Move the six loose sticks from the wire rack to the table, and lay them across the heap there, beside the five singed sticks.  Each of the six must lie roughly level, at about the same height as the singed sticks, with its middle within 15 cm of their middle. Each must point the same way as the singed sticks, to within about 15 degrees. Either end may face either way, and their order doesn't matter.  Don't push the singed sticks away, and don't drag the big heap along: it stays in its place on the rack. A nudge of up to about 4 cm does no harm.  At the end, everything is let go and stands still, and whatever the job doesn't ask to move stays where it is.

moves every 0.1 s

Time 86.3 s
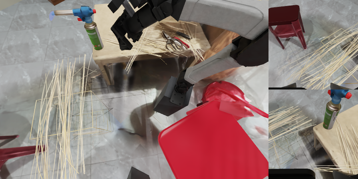C568 R493600349433569528542503591074 L423595210435567535543495590073

R490505490496504498500
R480509480492508497500
R475513475490511496500
R474523473488514492493
R477528475487517490493
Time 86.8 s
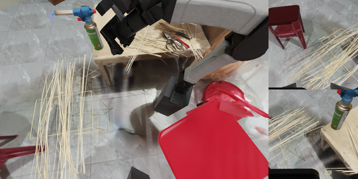C568 R483600339434570525546511588067 L423595210435567535543495590073

R480527477487518490500
R482526476487519489500
R482526475487519489500
R483526476488518489500
R483529474488518488493
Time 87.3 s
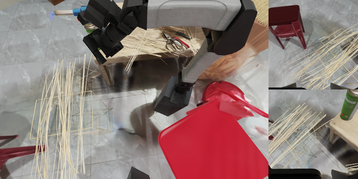C568 R471605327441578524560522577065 L423595210435567535543495590073

R484530473488518487493
R485529474488517487500
R485530473488517487500
R485530473488518487500
R486530474489517487500
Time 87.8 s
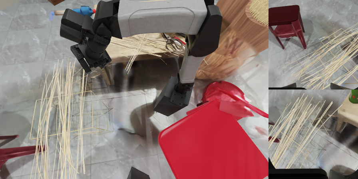C568 R459610315450584519573529562061 L423595210435567535543495590073

R485531473489516486494
R486532472488516486494
R487531473488516486500
R488533470487515486500
R487533467486515485500
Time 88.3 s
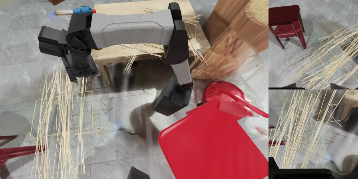C568 R448614305458589516584532544054 L423595210435567535543495590073

R488533467486514485500
R490539468485514485493
R495544471486514484493
R498544475486513484500
R501544481488512485500
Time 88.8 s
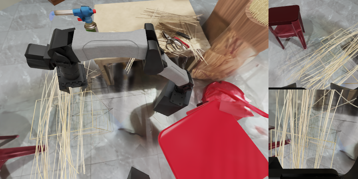C568 R438622295465593508591533526049 L423595210435567535543495590073

R505541486490510486500
R508537489491508487500
R507534491493506489500
R506532492494505490500
R505532494495505490500
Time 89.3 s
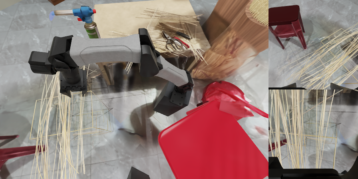C568 R437626291469595502594530516048 L423595210435567535543495590073

R505535495495504490500
R504535495495504490500
R503533495495504491500
R503529496496503492500
R504525497497503493500
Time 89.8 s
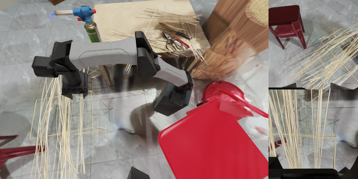C568 R437631290473596500596527512048 L423595210435567535543495590073

R504522497498502494500
R504521497498502494500
R504521497498501494500
R504521498498501494500
R504520498499501494500
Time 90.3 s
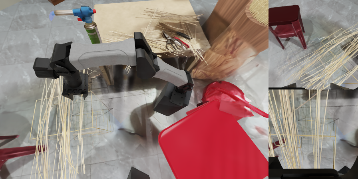C568 R437633289475597499596525510048 L423595210435567535543495590073

R504516499499500496500
R503508499
R503501500
hold
hold
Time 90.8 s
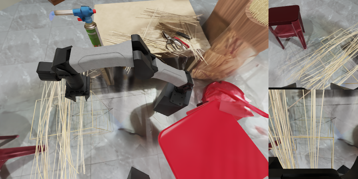C568 R438636289479598498597521510048 L423595210435567535543495590073

R500498500
R499496500
R499496500
R499496500
R499496500
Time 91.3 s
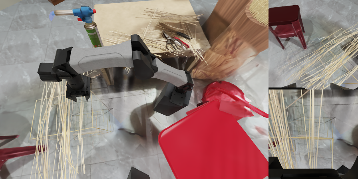C568 R438637289479598498597521510048 L423595210435567535543495590073

R499494500
R499493500
R499494500
R499494500
R499494501
R499494501
R499494500
R499494500
R499494500
R499495500
R499496500
R499498500
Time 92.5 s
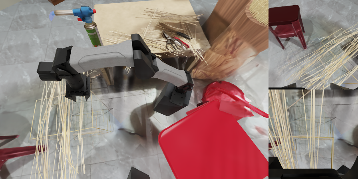C568 R438636289478598498597522510048 L423595210435567535543495590073

hold
hold
R495509500500500500494
R491520499500500499494
R489530499
R489542499
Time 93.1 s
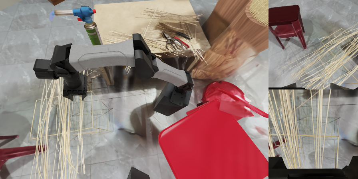C568 R435633289473596498596527510042 L423595210435567535543495590073

R494553499501501495500
R497557499501501493500
R499552500501500493492
R498548501501501493492
R499545501501501492487
